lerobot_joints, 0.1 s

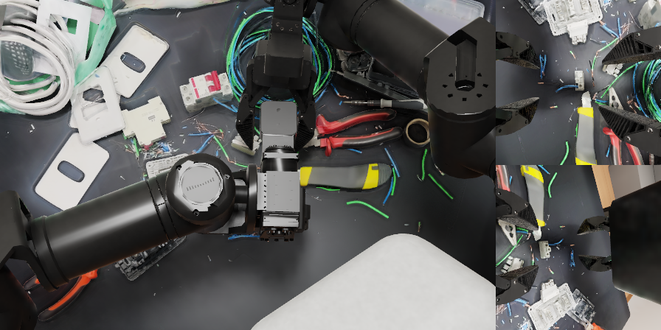R joints -68 -6 96 -23 -37 -53 104, 375 -47 75, -65 29 -71, 41 91 0, 58. L joints -63 26 -90 -111 148 23 88, 268 -8 62, 0 1 -100, -34 -94 -1, 48. Camera 161 61 1077, 19 -6 -98, -31 -95 0
{"right_j1.pos": -68.5, "right_j2.pos": -6.2, "right_j3.pos": 96.4, "right_j4.pos": -22.7, "right_j5.pos": -37.3, "right_j6.pos": -52.7, "right_j7.pos": 103.7, "right_grip.pos": 63, "left_j1.pos": -63.2, "left_j2.pos": 26.4, "left_j3.pos": -89.8, "left_j4.pos": -111.2, "left_j5.pos": 148.3, "left_j6.pos": 22.7, "left_j7.pos": 88.0, "left_grip.pos": 52}

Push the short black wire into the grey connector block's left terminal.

{"right_j1.pos": -68.7, "right_j2.pos": -5.8, "right_j3.pos": 97.9, "right_j4.pos": -21.9, "right_j5.pos": -38.7, "right_j6.pos": -53.2, "right_j7.pos": 103.7, "right_grip.pos": 62, "left_j1.pos": -62.4, "left_j2.pos": 26.3, "left_j3.pos": -90.1, "left_j4.pos": -110.5, "left_j5.pos": 147.2, "left_j6.pos": 21.7, "left_j7.pos": 87.3, "left_grip.pos": 37}
